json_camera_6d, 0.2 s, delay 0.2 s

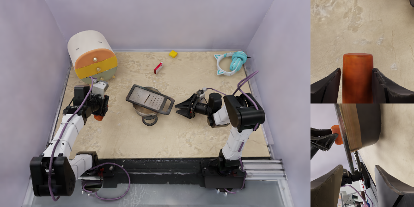R 121 25 1010, -87 -24 43, 21 61 77, 45. L -263 20 959, 21 -20 96, 95 29 -15, 42. Camera 974, 0 -47 -88
{"right": {"position": [0.121, 0.025, 1.010], "rotation": [0.449, -0.758, 0.473, 0.214, 0.605, 0.767], "gripper": 0.045}, "left": {"position": [-0.263, 0.020, 0.959], "rotation": [0.251, -0.935, -0.249, 0.945, 0.292, -0.147], "gripper": 0.042}}

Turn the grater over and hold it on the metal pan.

{"right": {"position": [0.118, 0.025, 0.991], "rotation": [0.384, -0.806, 0.450, 0.159, 0.538, 0.828], "gripper": 0.045}, "left": {"position": [-0.262, 0.020, 0.959], "rotation": [0.250, -0.936, -0.247, 0.945, 0.291, -0.146], "gripper": 0.000}}
